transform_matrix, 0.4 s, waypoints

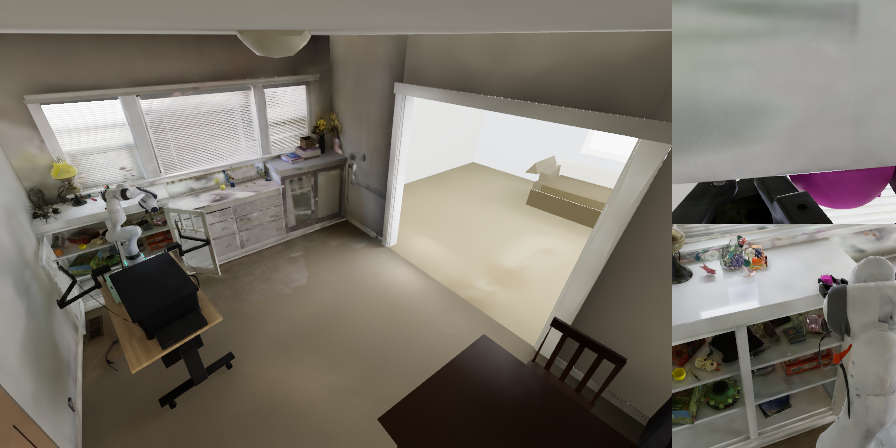R 638 -353 412, 100 -5 0, 5 100 1, 54. Camera -2837 270 1842, 61 -60 -51, -70 -71 0
matrix: 0.005 0.048 0.999 0.638 0.012 0.999 -0.048 -0.353 -1.000 0.012 0.004 0.412; gripper: 0.054

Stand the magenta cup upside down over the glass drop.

matrix: 0.020 0.032 0.999 0.634 0.003 0.999 -0.032 -0.351 -1.000 0.003 0.020 0.413; gripper: 0.013
